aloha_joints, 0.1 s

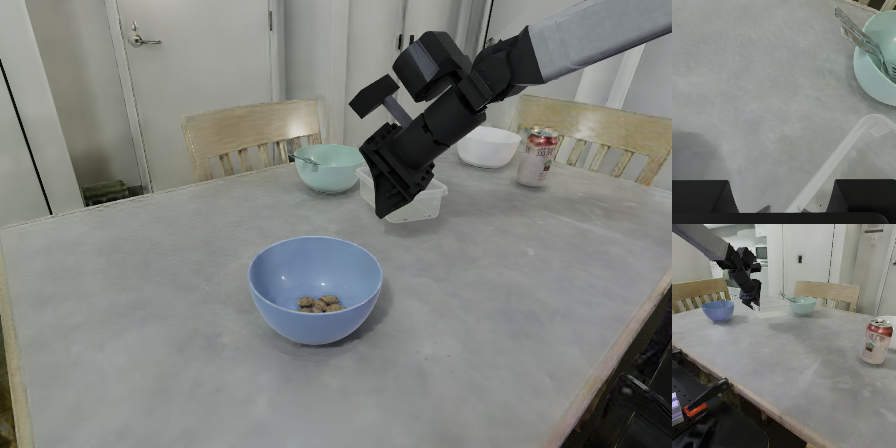R joints 11 128 97 -17 -2 -13, 545 102 72, 65 16 -74, 37 -92 12, 20. Camera 202 511 323, 66 -59 -47, -65 -76 4
[0.191, 2.234, 1.694, -0.301, -0.035, -0.227, 0.27]

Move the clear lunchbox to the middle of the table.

[0.125, 2.192, 1.592, -0.213, -0.095, -0.267, 0.00]
